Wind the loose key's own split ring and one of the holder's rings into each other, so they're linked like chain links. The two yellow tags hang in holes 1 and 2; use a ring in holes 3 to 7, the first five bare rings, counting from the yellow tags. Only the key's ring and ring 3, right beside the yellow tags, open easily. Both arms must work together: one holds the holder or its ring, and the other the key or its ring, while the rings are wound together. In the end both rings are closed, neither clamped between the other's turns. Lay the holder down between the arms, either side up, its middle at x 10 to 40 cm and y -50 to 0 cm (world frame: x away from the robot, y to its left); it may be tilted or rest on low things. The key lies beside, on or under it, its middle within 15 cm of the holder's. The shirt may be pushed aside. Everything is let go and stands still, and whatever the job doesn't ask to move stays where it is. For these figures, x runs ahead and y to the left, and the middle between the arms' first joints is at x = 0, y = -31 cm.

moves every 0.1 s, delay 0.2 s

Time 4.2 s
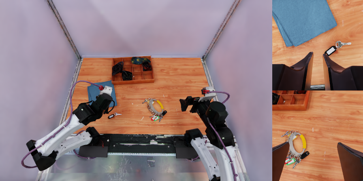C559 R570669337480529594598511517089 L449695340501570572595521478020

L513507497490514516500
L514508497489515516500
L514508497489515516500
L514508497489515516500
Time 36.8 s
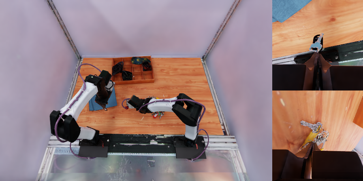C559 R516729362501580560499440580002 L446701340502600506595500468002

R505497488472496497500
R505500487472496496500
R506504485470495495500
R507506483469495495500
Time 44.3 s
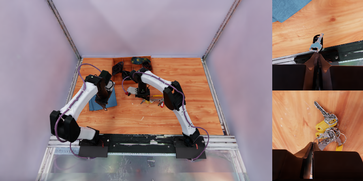C559 R517725361503597476497524597003 L446701340502600506595500468002

R496497504527501501498
R494496508529502502499
R494495511530502503498
R494494513531502503498
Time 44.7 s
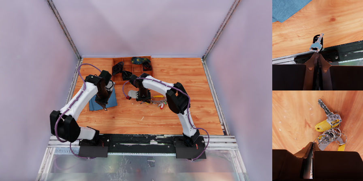C559 R518727358505599490498511599003 L446701340502600506595500468002

R494493514532503503498
R494492515532503503498
R494491515533503503498
R494490515533503504498
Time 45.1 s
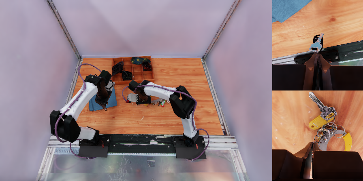C559 R519729356506599510498490600003 L446701340502600506595500468002

R494489516534503504498
R495488517534504504498
R495486517534504504498
R495485517535504505498
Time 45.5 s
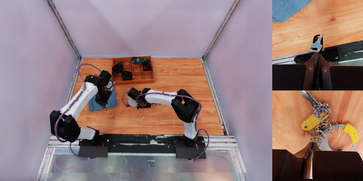C559 R519731356507595530498470595003 L446701340502600506595500468002

R495484517535504505498
R495482517535504505498
R495481517529505505498
R495479516523504506498
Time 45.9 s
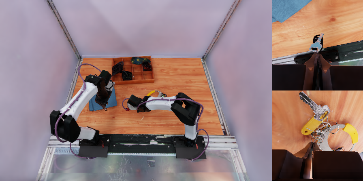C559 R519733356507587550497451587003 L446701340502600506595500468002

R496478515518504506499
R498480513515504505498
R500481510513503503498
R500482509512503503499
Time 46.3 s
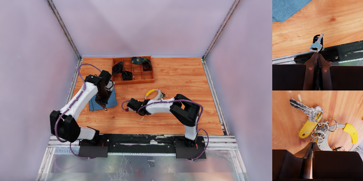C559 R517732357506580560499440580003 L446701340502600506595500468002

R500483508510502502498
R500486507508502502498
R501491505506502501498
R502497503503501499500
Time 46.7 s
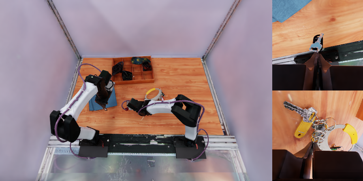C559 R517729359505576565501435576002 L446701340502600506595500468002

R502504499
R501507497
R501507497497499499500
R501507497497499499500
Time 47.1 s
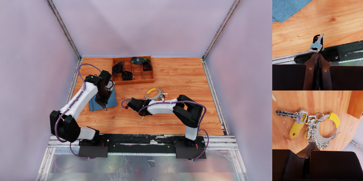C559 R517726361506571570504430571000 L446701340502600506595500468002

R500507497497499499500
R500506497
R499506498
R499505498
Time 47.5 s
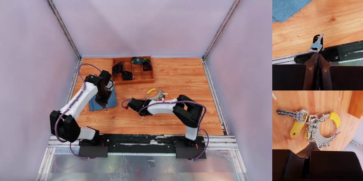C559 R517726361506572570503430572000 L446701340502600506595500468002

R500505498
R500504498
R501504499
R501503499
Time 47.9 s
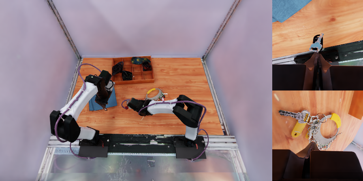C559 R517727360505573569503431572000 L446701340502600506595500468002

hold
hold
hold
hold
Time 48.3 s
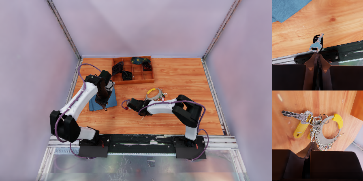C559 R517728360505573568503432573000 L446701340502600506595500468002

R500491498
R500484495
R499476493
R497468493
R498467499499504510518
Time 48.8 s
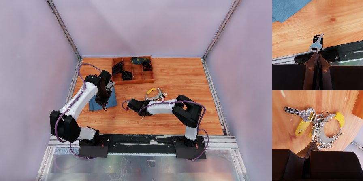C559 R518728359507574567500433574000 L446701340502600506595500468002

R501469505497508518518
R505476508494510523517
R508482510492512525500
R510488508490512525500
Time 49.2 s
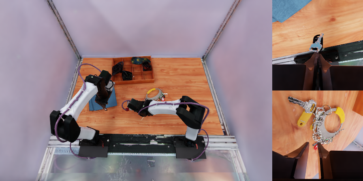C559 R519724356505577564503436577017 L446701340502600506595500468002

R510493504489510525500
R509495502489510525500
R507494503489510526500
R504492505490510527500
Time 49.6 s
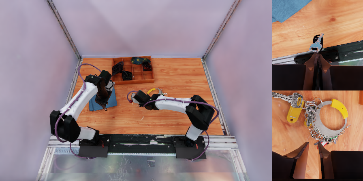C559 R524722359497583556524447581018 L446701340502600506595500468002

R502491506490509528500
R502491507491509528500
R501490507491509528500
R499489507492508527500
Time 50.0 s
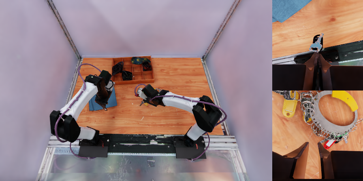C559 R529723360487588546543464583018 L446701340502600506595500468002

R497489506494507525500
R495488506495506522500
R495488506496505521500
R495487507496505521500
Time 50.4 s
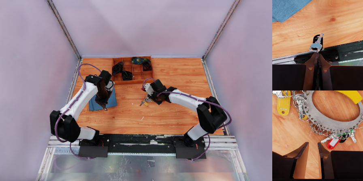C559 R533723361475589538557482580018 L446701340502600506595500468002

R497487508497506521500
R495486507499504517500
R493485506501502513500
R490485505503500510500
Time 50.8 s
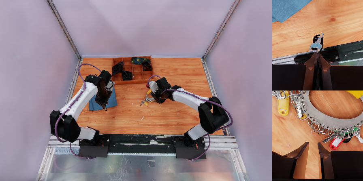C559 R535724361466588533564496577018 L446701340502600506595500468002

R491485506504499508500
R492485507505500507500
R493486507505500507500
R494487507505500506500
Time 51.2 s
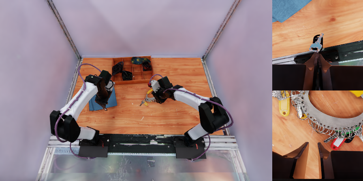C559 R535724361463587531565501576018 L446701340502600506595500468002

R496491505504500504500
R498497502
R500502500
R501503499
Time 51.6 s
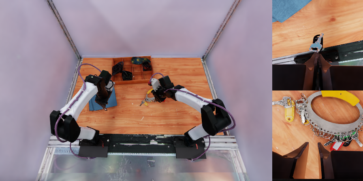C559 R533720363457583536565501576018 L446701340502600506595500468002

R501502499
R501502500
R501502500
R501502500
R501502500
R501502500
R501502500
hold
R500502505500493500516
R499502511500486502516
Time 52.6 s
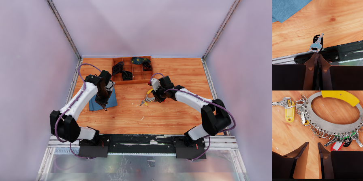C559 R533720363457583536565501576018 L446701340502600506595500468002

R498502515500479503512
R495499519501474504500
R491494520502471505500
R489492518502469506500
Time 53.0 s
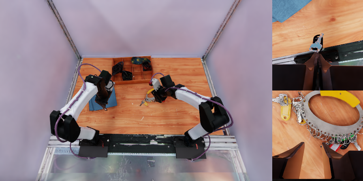C559 R534722365454583531559503581033 L446701340502600506595500468002

R490494516501469506500
R491496513501469506500
R492497511500469506500
R492496510500468506500
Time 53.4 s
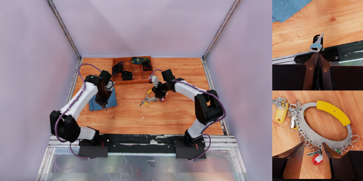C559 R533722373445581521539503592033 L446701340502600506595500468002

R492496509499468506500
R492496508499469507500
R493496505498469507500
R494497503498469507500
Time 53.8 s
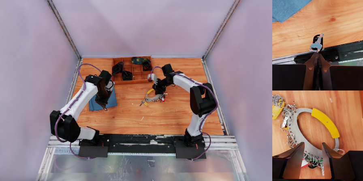C559 R532722380439579507514502599033 L446701340502600506595500468002

R494496503497469507500
R495496501496470507500
R495496500495470507500
R497496497495471507500
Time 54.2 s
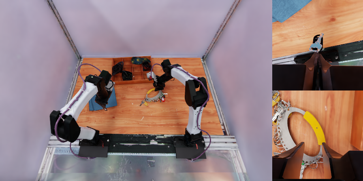C559 R530723387436577493488499599033 L446701340502600506595500468002

R498495490494478506500
R499498485493485505500
R499499482492492504500
R498500488493495504500
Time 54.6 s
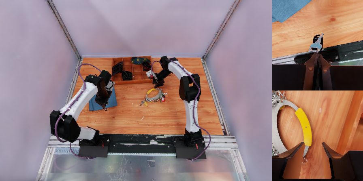C559 R530724392438575479466497594033 L446701340502600506595500468002

R497503493494497504500
R497504495494498504500
R497504495494499504500
R497501496495499504500
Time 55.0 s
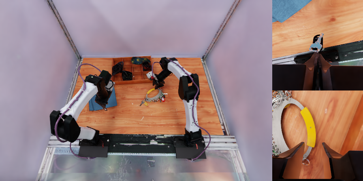C559 R530726390439575475461499592033 L446701340502600506595500468002

R496498496496499504500
R496496496496499504500
R496495495496499504500
R496495495496499504500
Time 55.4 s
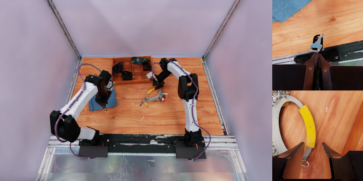C559 R531728391439575474461500592033 L446701340502600506595500468002

R496495494496499504500
R496495494496499504500
R497496494496499504500
R498497494496499502500
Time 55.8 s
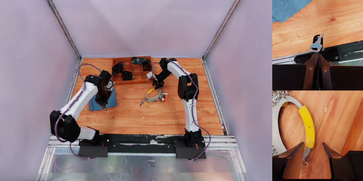C559 R530728391438574474461500592033 L446701340502600506595500468002

R499498495497500501500
R500499496
R500499497
hold
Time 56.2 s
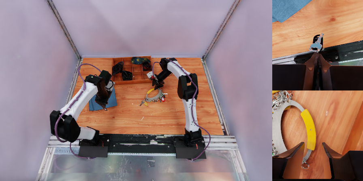C559 R529727390436572471460501592033 L446701340502600506595500468002

hold
R498504497500501500500
R495507496500502500500
R494509495500503500500
R493506499502504500500
R492500503504504500500
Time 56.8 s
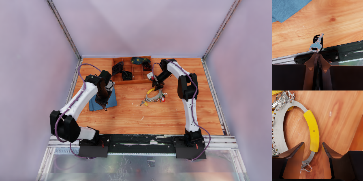C559 R530729388436571469461504592033 L446701340502600506595500468002

R492496505505503501500
R492495506506501501500
R493498505505501501500
R494500505505500500500
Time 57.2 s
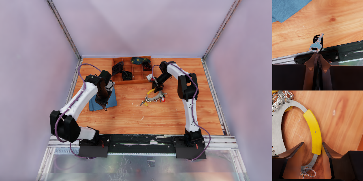C559 R529732387436570470464506593033 L446701340502600506595500468002

R495500504505500500500
R495500504504500499500
R496500504504500499500
R496500504504500499500
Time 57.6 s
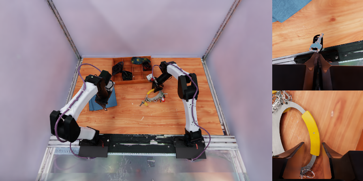C559 R529732387434570471464505593033 L446701340502600506595500468002

R496499503504500499500
R496500503504500499500
R496500503504500499500
R497499503503499499500
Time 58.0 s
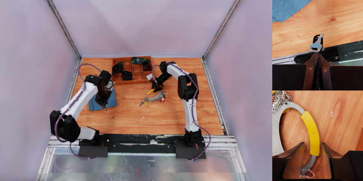C559 R529732387434570472464504593033 L446701340502600506595500468002

R500499502
R503499501
R504499501
R504499501
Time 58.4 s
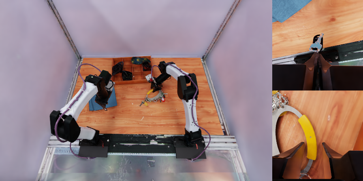C559 R527733388434570473464501593033 L446701340502600506595500468002

R504499501
R506499500500500498491
R507499499500500498491
R507499499500500498469
R506499498500501499475
R504499498499500499483
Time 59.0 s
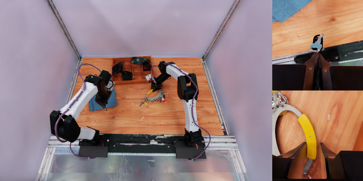C559 R527733388435571474463501593022 L446701340502600506595500468002

R504499497499500499484
R503499498499500499484
R504499498
R504499498
R503499498
R502499498
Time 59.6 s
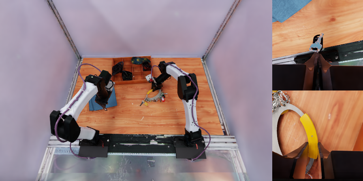C559 R527733388435571473463501593018 L446701340502600506595500468002

R501499498
hold
hold
hold
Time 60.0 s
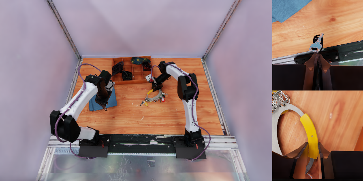C559 R528733388436572473463502593018 L446701340502600506595500468002

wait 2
R498493499
R498486498
R497480498
R495474500
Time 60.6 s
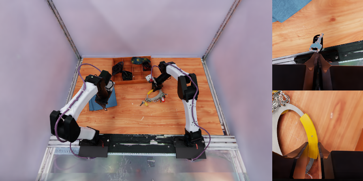C559 R528733387436572472463503593018 L446701340502600506595500468002

R494476503502501503490
R494479506503501503490
R494485506503501503490
R494488506503501503490
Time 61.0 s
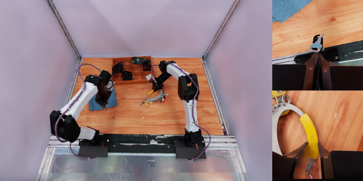C559 R529730386438573471463505593018 L446701340502600506595500468002

R494489507503501503490
R494489507503501503490
R494489507503501503490
R495491505502501503490
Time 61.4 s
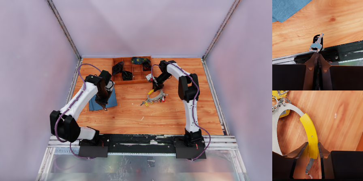C559 R529729386438573471463505593018 L446701340502600506595500468002

R495494503501501503490
R496497501
R496500501
R497500501
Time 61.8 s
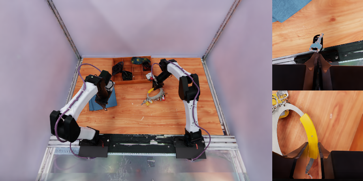C559 R529726387437573473464502593018 L446701340502600506595500468002

R497500501
R498501501
R498501501
R499502501
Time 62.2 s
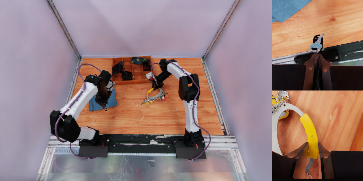C559 R528726387436572473464502593018 L446701340502600506595500468002

R500502501
R500502500
R501502500
R501502500
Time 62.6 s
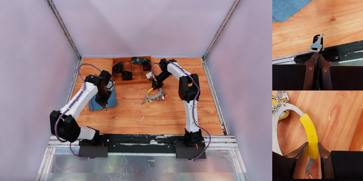C559 R528726387435571474464502593018 L446701340502600506595500468002

R501502499
R501502499
R501493498500504499490
R502484496500507499490
R502477494500512499490
R503471491500515499490
R503471490500518499490
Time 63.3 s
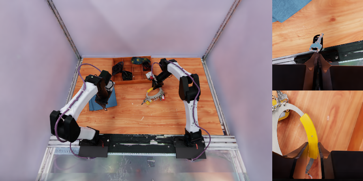C559 R528724387434571476467502594018 L446701340502600506595500468002

R502474491500519499490
R502480490500521499490
R502483491500523499490
R502486490500524498490
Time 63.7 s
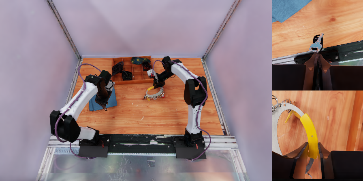C559 R528714384431571487482500598018 L446701340502600506595500468002

R502486492501526497490
R501488494502527497490 L508500505505501497499
R502490494502528496490 L516500509509501495499
R503493495503530496490 L524500514513502492499
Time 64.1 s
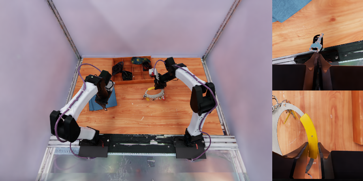C559 R529708379429571501503502600018 L446701340502600506595500468002

R503494496503531496490 L528500517515502491499
R504495496503532496490 L529499519517501489499
R504495497504533497490 L530499521517500489499
R504497498505534497490 L532499521517500488499
